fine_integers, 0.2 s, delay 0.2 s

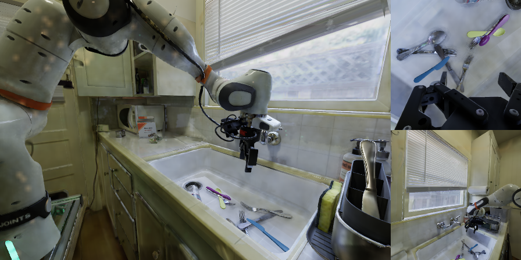R 670 -81 243, 5 17 -98, 49 86 18, 84. Camera 233 -518 494, 44 88 -18, 89 -45 0
66992,-8077,24267,7935,30230,2853,8420

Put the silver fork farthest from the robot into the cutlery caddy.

71840,-9796,19620,9816,29582,3162,8420
